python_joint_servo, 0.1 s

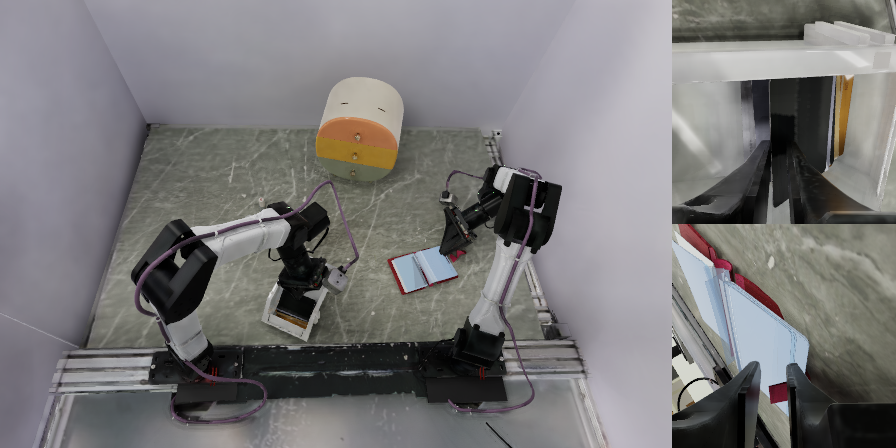R joints -18 137 94 -86 -39 -50, 291 -312 20, -25 76 -61, 18 -58 -80, 18. L joints -46 100 66 -59 28 66, 156 73 54, -37 -30 -88, -89 39 24, 8. Camera -175 35 938, 51 -5 -86, -3 -100 4
right.servo_j([-0.321, 2.388, 1.640, -1.494, -0.688, -0.872])
right.gripper.move(0.018)
left.servo_j([-0.796, 1.749, 1.147, -1.026, 0.481, 1.154])
left.gripper.move(0.008)

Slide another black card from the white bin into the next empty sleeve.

right.gripper.move(0.019)
left.servo_j([-0.822, 1.678, 1.137, -1.076, 0.469, 1.131])
left.gripper.move(0.000)
